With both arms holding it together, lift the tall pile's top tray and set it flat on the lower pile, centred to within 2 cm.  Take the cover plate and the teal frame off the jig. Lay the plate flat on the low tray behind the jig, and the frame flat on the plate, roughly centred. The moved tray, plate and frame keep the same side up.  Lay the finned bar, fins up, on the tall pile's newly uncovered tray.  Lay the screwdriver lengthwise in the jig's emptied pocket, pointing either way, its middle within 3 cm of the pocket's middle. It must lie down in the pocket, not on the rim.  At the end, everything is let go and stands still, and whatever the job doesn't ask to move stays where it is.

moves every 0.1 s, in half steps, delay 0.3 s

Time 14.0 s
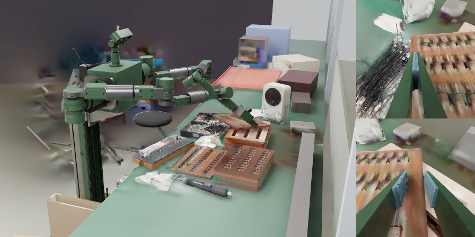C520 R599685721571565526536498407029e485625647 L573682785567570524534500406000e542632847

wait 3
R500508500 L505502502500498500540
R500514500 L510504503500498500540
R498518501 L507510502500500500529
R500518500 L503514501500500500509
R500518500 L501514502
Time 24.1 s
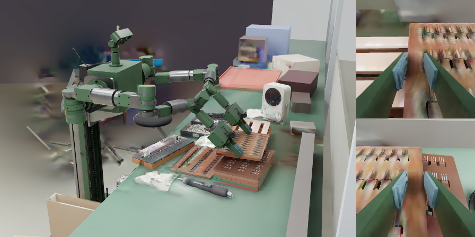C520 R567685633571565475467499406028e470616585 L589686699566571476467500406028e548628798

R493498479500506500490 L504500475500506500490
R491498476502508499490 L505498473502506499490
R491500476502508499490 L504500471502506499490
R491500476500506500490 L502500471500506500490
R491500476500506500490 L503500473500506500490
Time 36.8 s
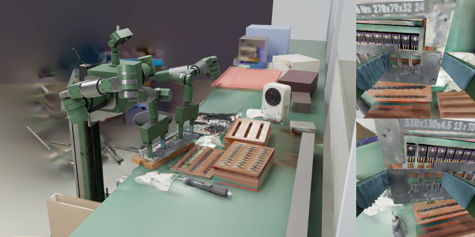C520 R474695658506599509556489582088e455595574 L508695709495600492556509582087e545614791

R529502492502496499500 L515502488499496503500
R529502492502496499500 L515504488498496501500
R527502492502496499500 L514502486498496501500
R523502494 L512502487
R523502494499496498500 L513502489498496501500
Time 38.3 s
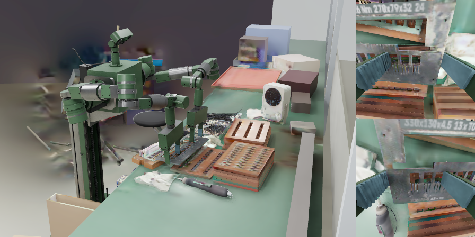C520 R493698649505599509547490588088e454602570 L521697703496600492547510588087e545617789

R527502492 L515504488498496501500
R527502492502496499500 L515504488
R521500494 L511502490498496501500
R521502494 L515502488
R525504493 L520504484
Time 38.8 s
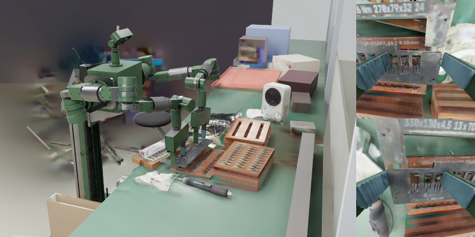C520 R500699646504599510543489589088e454605570 L525698700496600491544510589087e545618788

R527506492 L522506484
R525506493 L522508486
R525506493 L522508486
R527506492 L522508484
R527506492 L522506486
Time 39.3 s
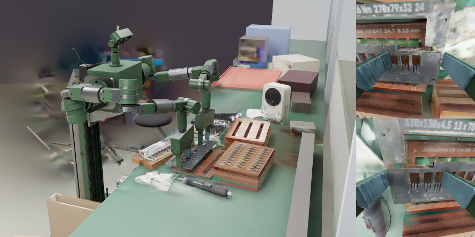C520 R506700643504599510542489590088e455607570 L531699698496599491542510590087e545619787

R522504496 L517504488
R518510498 L515510488
R520516497 L517516488
R520516497 L517518488
R515516499 L509518490
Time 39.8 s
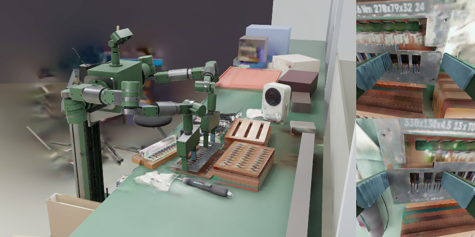C520 R512702640504599510543489590088e457609571 L537701695496599490542510590087e545621785

R511518500 L504520492
R505516502 L502516495
R501512504 L501510496
R500504500 L500504500
R498500494 L502500506
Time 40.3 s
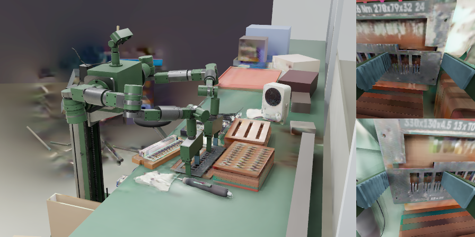C520 R515707638504599510543489590088e458612571 L541706693496599491542510590087e544624783

R497498492 L503500509
R494498489 L504498511
R497484492 L503484508
R499470498 L503470503
R472444516 L471444508
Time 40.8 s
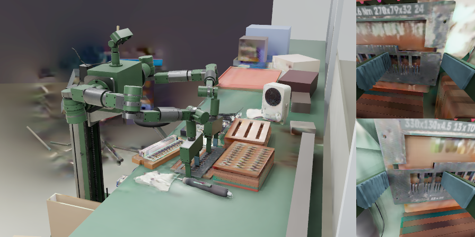C520 R515707638505599511543488590088e458613570 L540707693496599490543511590087e545625784

R444426533 L438426518
R466450523 L460452512
R493486505 L492486503
hold
hold
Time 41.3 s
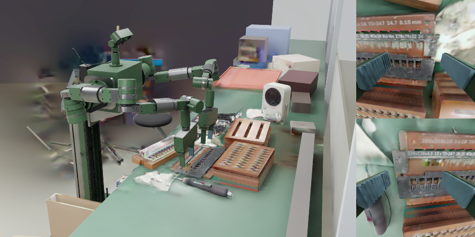C520 R508696642505599512543487590088e454606569 L533695696495599489543512590086e545618787

hold
R495502504e503500501
R483504517498502501500e506500504
R465506534498506501500e510502511
R449510546497508503500e516502514
R435512551497510503500e519504519
R424512555496510501500e519504519
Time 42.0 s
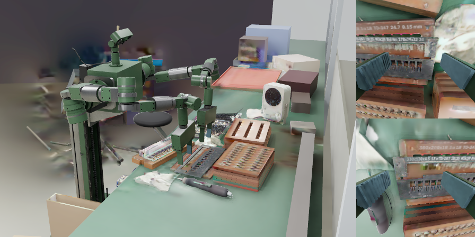C520 R506695643505599511544488589088e454605570 L532694696495599489543512589086e545617787

R420512554498510501500e520504520
R418510549498510501500e521504522
R419510542498512501500e521504522
R427508535499510498500e518504519
R439506526499506498500e514502516
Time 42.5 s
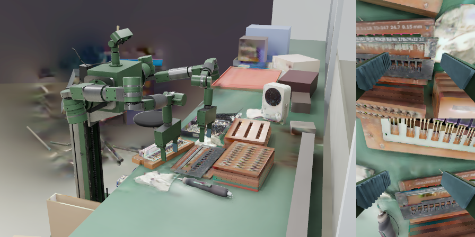C520 R486698657504600507554492584088e459606575 L532694696495599489543512589086e545617787

R454502519500506500500e511502513
R472502510e505502507
R489500504e500500500
hold
hold
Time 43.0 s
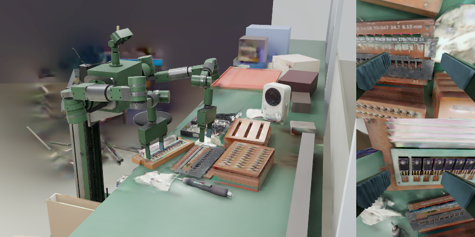C520 R470700664505600506561492579088e463607579 L532694696495599489543512589086e545617787

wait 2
L481506505502504499500e501506496
L430518517504514501500e501522491
L377526531506524500500e500542487
L359526540506528498500e498552484
L374518541501526497500e499548485
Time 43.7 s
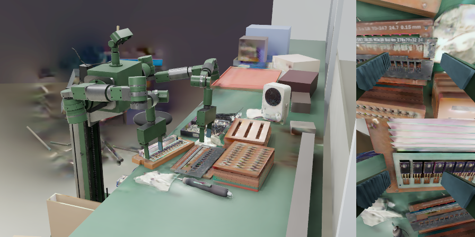C520 R470700665505600507561492579088e464607579 L532695697496599490543511589086e545617787

L419508529499516498500e499532492
L470502511e499514498
L494500502
hold
hold
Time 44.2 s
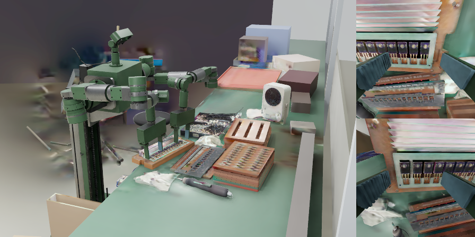C520 R470700665505600507561492579088e464607579 L502700706496600494561507579086e545628784

hold
R502502499 L499502498
R500504500 L499504498
R500506500 L499504498
R500506500 L499506498
R500504500 L499506498
R500504500 L497504499
R500504500 L497504499
R500506500 L499504498
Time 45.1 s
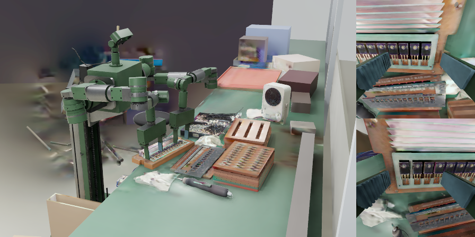C520 R470701665505600506561492579088e464607580 L501700706496600494561508579086e545629784

R500506500 L499504498
R500506500 L500506500
R502504499 L500506500
hold
R500504500 L500502500
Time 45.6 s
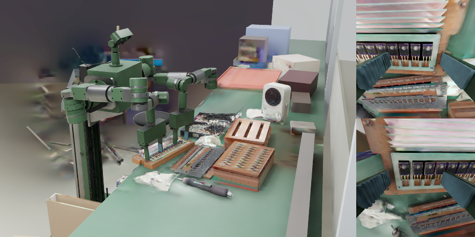C520 R470702665505600506561492579088e464608580 L501701706496600494561508579086e544629784

R500504500 L500504500
R500504500 L500504500
R501504502 L500504500
R500506500 L500504500
R500506500 L500506500
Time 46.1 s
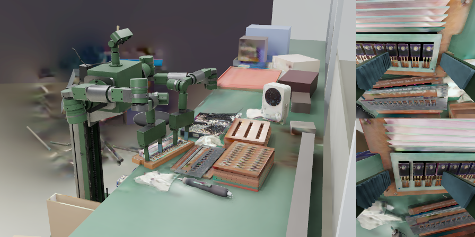C520 R470702665505600506561492579088e464609580 L501702706496600494561508579086e544630783

R500504500 L500504500
R500500500 L500500500
hold
R500500500
R500498500
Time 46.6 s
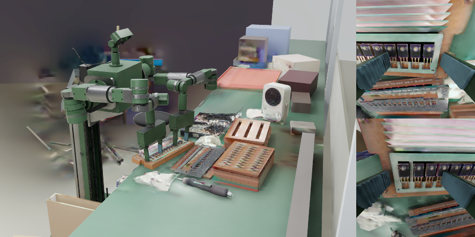C520 R469703665505600506561492579088e465609580 L501703706496600494561508579086e544631783

R499496498
hold
R505498502 L497502497
R508500505502498499500 L496502495
R507500508 L495500493
R507500508 L493500492
R507500508 L493500492
R507500508 L493500492
R504498505 L495498493
R501496504 L499496496
R503490503 L499490496
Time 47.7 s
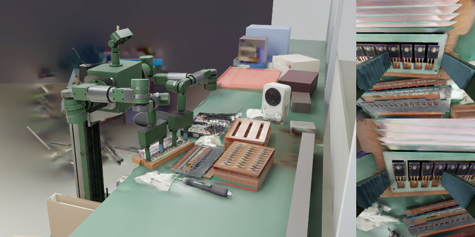C520 R471703666505600507561492579088e465609581 L500704704496600494561507579086e544630781

R505484502 L501486496
R505478502 L501480496
R503474503 L499474496
R503478503 L499476496
R503482501 L499484496
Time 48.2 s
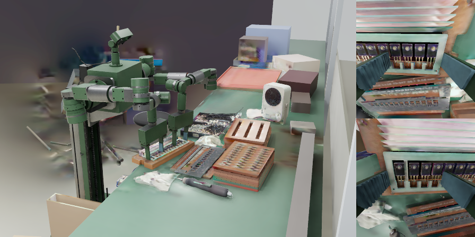C520 R471701666504600506561493579088e465608581 L500702704496600495561506579087e544629781

R503490503 L497492497
R503496503 L497496499
R503498503
R503500503 L499500496
hold
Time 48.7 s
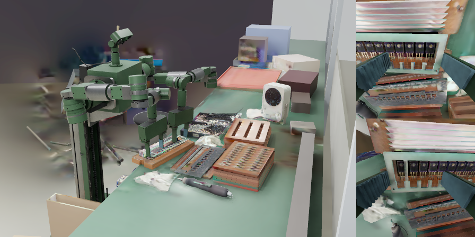C520 R471697666504600506561493579088e464606581 L500698704496600495561506579087e544627781

R503498503
R503498503 L497498497
L497498497
R509498497 L505500496
R516498492500498500500 L513500495498498501500
R523500492500496500500 L516500492498496501500
R526502491500496500500 L517500489500494500500
R526502491502496499500 L517502489
R526500491502496499500 L517502489498496501500
R528500490500494500500 L517502489498494501500
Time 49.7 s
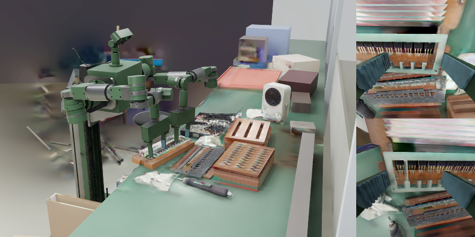C520 R475697664504600506559493581088e463606579 L503698703496600495559506580087e544627781

R528502490 L518502491
R526502491502496499500 L517502489500496500500
R523500492 L516500490498496501500
R524500491502496499500 L516500490499496503500
R526502491500494500500 L517502489501494502500
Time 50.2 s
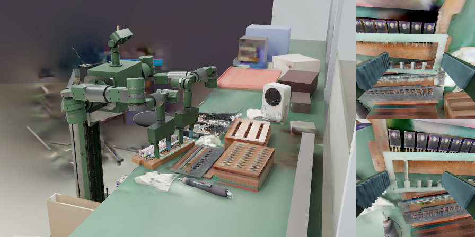C520 R481698661504600506555493583088e462608577 L508698701497600495556506583087e544627782

R526502491500494500500 L517502489
R526500491 L516502490498496501500
R528500490502496499500 L516500490498494501500
R528502490501494497500 L517502489
R526502491 L517502489500496500500
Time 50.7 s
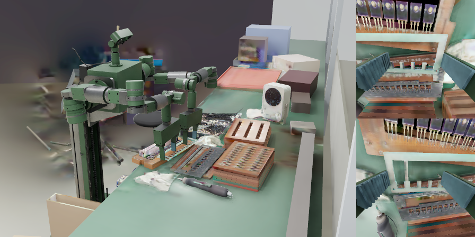C520 R488698658503600506552493585088e461609575 L513699699497600494553506585087e544627781

R523500492500496500500 L516502490
R524500491 L516500490498496501500
R526500491502496499500 L516500490498494501500
R526502491502494499500 L517502489
R526502491 L517502489500496500500
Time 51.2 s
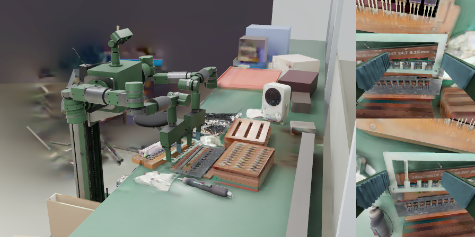C520 R494699655504600506548493587088e461611574 L518699697497600494549507587087e544627781

R526500491500496500500 L517502489500494500500
R526500491500494500500 L517502489
R526502491 L517502489498496501500
R523502492502496499500 L516502490
R523502492 L517502489
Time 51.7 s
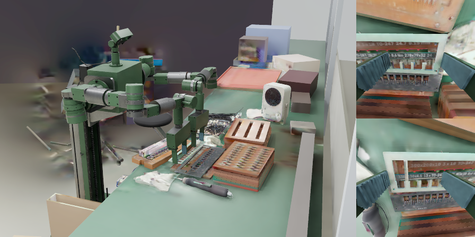C520 R501699652504600507545492589088e461612574 L523699695497600494545507589087e543628781

R524504491 L521504488
R526506491 L522506486
R526506491 L522506486
R524504491 L523506487
R524504491 L523506487
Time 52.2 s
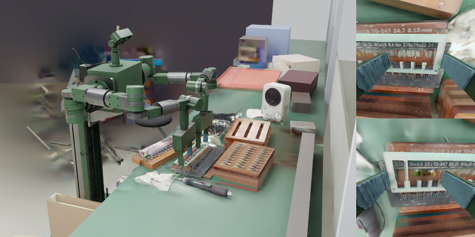C520 R507700649504600507543492590088e461614574 L528700692497600493543507590087e543628780

R526506491 L524506485
R524504491 L522506486
R523508492 L519510487
R523512492 L519512489
R514508497 L512508491
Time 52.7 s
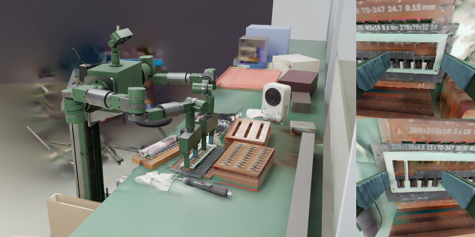C520 R514702646504600507543492590088e462616575 L535702689497600493543507590087e542629777

R508508499 L504508494
R508512499 L505512496
R504512501 L503512497
R501510502 L499510498
R500504500 L500506500
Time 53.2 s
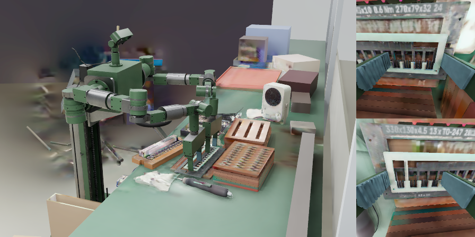C520 R518704644504600507543492590088e463618575 L539704687497600493543507590087e542631776

R499500496 L501502502
R497498492 L503498508
R497498491 L503498509
R498470494 L504470505
R499440496 L503442503
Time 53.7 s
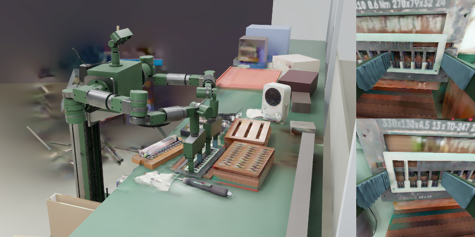C520 R518706644504600508543492590088e463619575 L539706687497600493544508590087e542631776

R500458500501546504500 L502458499501452504500
R500488500503594508500 L500488500505406507500
R500500500505604509500 L500500500505398509500
R500500500505604509500 L500500500503398509500
R499500498503604509500 L500500500503396509500
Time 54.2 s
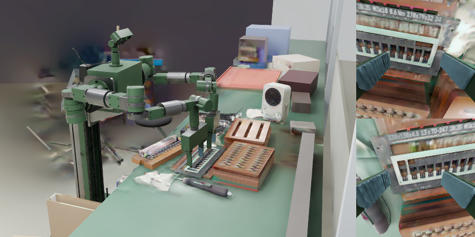C520 R518698643504600508564491576088e461614574 L539698688497600493519508598086e542627777

R501498497503604509500 L500500500505396509500
R502498499505604509500 L500500500505398507500
R500500500505604509500 L500500500505398507500
R502490495502558506500 L498496501502444506486
R504478488500510500500 L494494500501490502486
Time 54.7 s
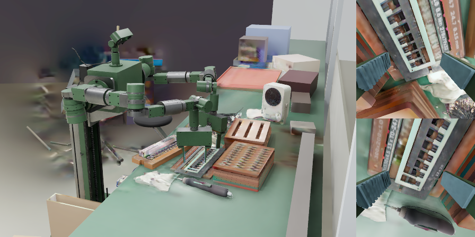C520 R517698643503600508599498485088e461612575 L539698688496600493427502568086e542626777

R505474485 L494494500500500500495
R505474485 L494494500
R505476485 L494494500
R505476485 L494492500
R505474485 L494492500
